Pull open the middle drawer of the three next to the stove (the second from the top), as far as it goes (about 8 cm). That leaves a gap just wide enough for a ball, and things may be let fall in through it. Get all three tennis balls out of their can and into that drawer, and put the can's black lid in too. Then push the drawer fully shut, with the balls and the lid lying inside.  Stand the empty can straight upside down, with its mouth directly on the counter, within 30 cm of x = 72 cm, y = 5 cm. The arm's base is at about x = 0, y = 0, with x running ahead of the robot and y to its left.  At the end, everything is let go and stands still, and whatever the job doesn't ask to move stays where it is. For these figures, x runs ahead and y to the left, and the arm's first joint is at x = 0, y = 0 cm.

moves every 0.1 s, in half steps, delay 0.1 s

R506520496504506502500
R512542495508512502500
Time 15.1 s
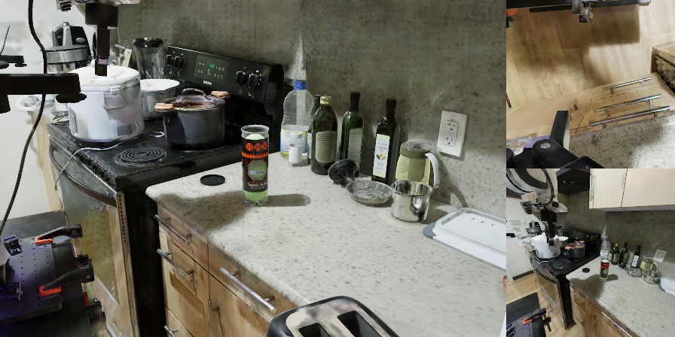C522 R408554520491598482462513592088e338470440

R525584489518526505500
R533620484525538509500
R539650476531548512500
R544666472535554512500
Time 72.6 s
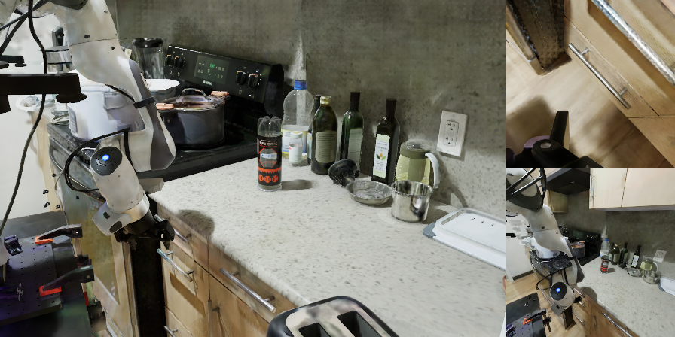C522 R431666514511589545599492491087e391501500

R500506498
R500506498
R500506498
R500506498
R500504498
R500504500
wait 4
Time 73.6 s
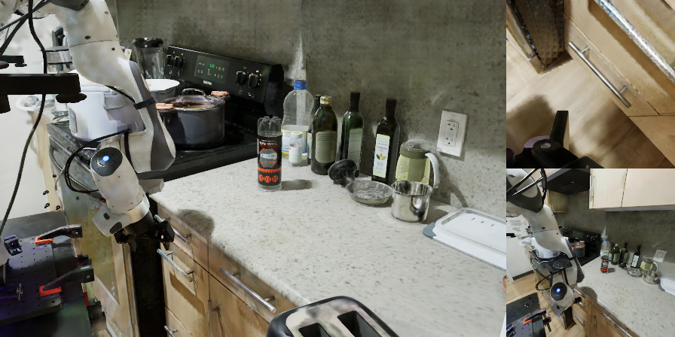C522 R431667513511589545599492491087e391501501

hold
hold
hold
hold
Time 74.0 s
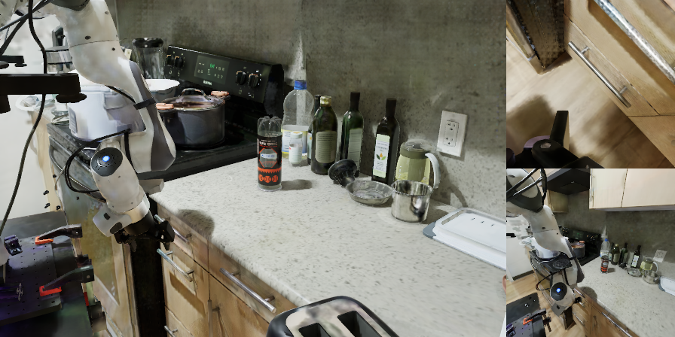C522 R431667513511589545599492491087e391501501

hold
hold
hold
hold
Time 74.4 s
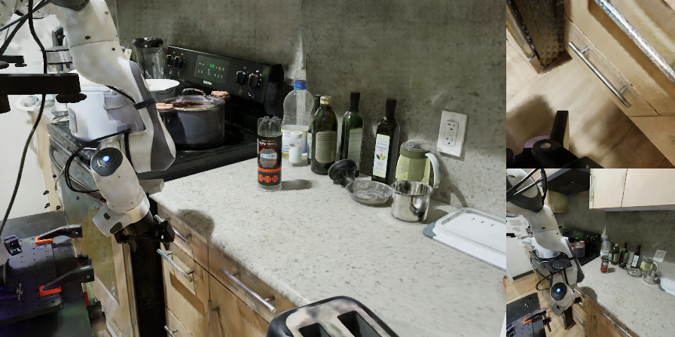C522 R431667513511589545599492491087e391501501

hold
hold
hold
hold
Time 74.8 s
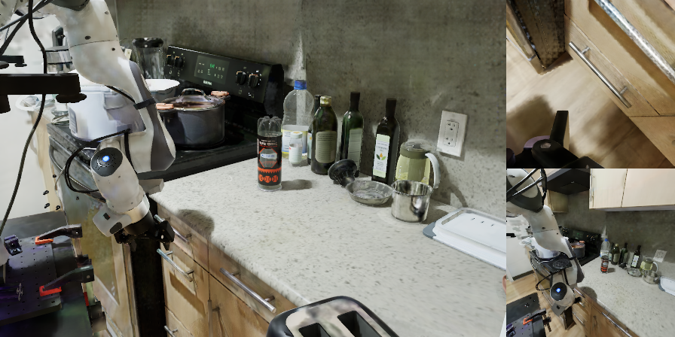C522 R431667514511589545599492491087e391501501

done
